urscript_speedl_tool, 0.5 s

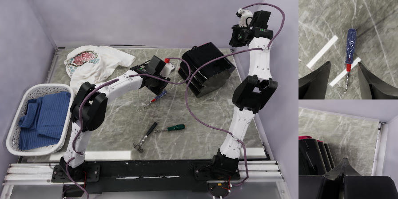R 436 650 725, -11 61 78, 98 -5 17, 0. L 57 779 519, 41 81 43, 71 1 -70, 50. Camera 860, 2 86 50, 100 -2 0

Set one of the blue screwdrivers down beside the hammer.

speedl(in_tool([0.002, 0.001, 0.000, -0.01, 0.01, 0.00]), a=5) # right
rq_move(255) # right
speedl(in_tool([-0.002, 0.006, 0.008, -0.02, -0.03, 0.01]), a=5) # left
rq_move(100) # left
